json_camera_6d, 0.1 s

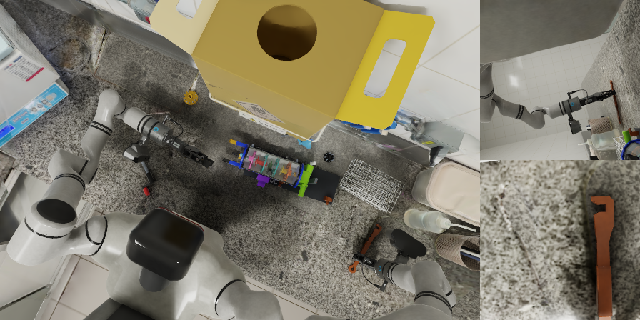R 395 330 890, -5 18 98, 82 57 -6, 21. L -94 7 776, 85 52 -6, 12 -8 99, 33. Camera 933, 0 -11 -99
{"right": {"position": [0.395, 0.330, 0.890], "rotation": [0.566, -0.805, 0.179, 0.823, 0.565, -0.062], "gripper": 0.021}, "left": {"position": [-0.094, 0.007, 0.776], "rotation": [-0.514, 0.848, 0.130, 0.121, -0.078, 0.990], "gripper": 0.033}}

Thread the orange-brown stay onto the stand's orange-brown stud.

{"right": {"position": [0.395, 0.330, 0.890], "rotation": [0.566, -0.805, 0.178, 0.823, 0.565, -0.062], "gripper": 0.020}, "left": {"position": [-0.092, 0.001, 0.810], "rotation": [-0.470, 0.875, 0.118, 0.077, -0.093, 0.993], "gripper": 0.034}}
